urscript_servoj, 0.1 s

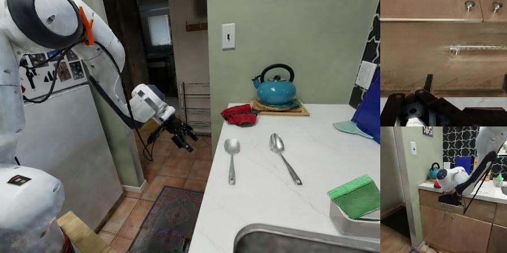R joints 18 16 -9 -125 -58 132 125, 580 -32 -34, 23 -63 -74, 94 33 0, 88. Camera 6 -451 398, 72 55 -43, 57 -82 -8
servoj([0.3217, 0.2752, -0.1614, -2.1855, -1.0208, 2.3121, 2.1733])
rq_move(0)

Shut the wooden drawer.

halt
